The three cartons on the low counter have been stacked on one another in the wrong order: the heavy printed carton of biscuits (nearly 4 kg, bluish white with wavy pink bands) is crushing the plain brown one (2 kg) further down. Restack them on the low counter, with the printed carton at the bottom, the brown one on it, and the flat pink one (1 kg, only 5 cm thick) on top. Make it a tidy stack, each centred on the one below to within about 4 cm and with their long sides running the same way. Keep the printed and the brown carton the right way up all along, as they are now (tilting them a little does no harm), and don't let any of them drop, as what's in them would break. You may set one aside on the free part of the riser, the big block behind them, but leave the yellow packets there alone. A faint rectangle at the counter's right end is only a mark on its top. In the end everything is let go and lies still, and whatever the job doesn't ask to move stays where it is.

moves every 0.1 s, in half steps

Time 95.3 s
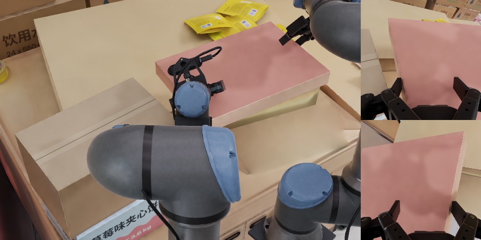C546 R576751570436577497563555556088 L510753522508564576594470515088

R464494488500498500500 L479490487501500498500
R462498485 L476494485
R462496487499496502500 L476492485
R463498486 L478492486
R465496487 L479490487503500500500
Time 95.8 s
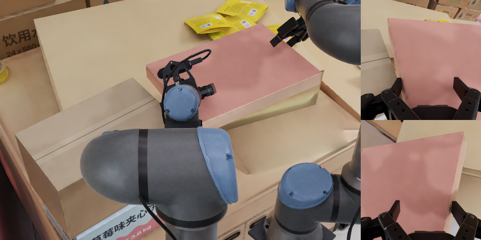C546 R569751567436577496562555557088 L503753519508564576594469516088

R463498486 L478492486
R463496486 L478492486
R461496486500498500500 L477492488
R463496486 L477492488503500500500
R463498486 L478492486
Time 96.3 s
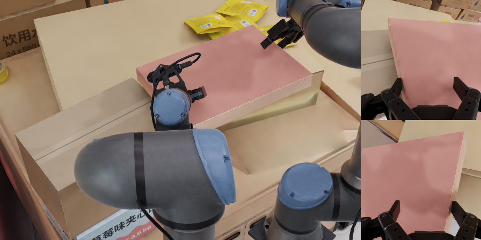C546 R562751565436577496562554557088 L497753516507564577594470517088

R466498485499498502500 L479492487
R465498487 L479490487
R463496486 L477492488501500498500
R462496485 L478492486
R462496485499498502500 L478494486
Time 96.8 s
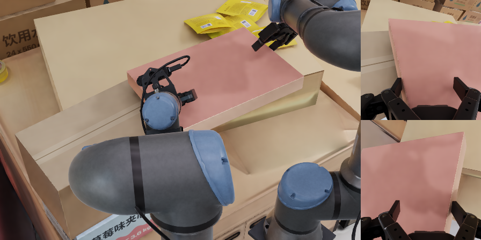C546 R555751563436577495561554558088 L490753513506564577593469519088

R462498487 L478492486
R463498486 L478492486503500500500
R463496486500498503500 L478492486
R463496486 L478494486
R463496486 L477492488
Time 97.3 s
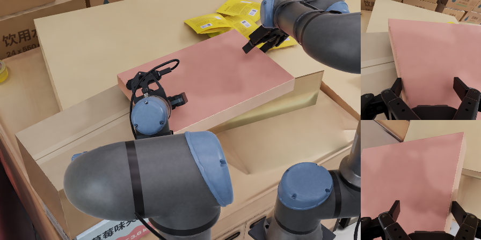C546 R548751560436577495560554558088 L484753509505564577593469519088

R463498486499498502500 L477494488
R463496486 L477492488501500498500
R463496486 L479494487
R463496486500498500500 L479492487
R463498486 L479494487502500501500
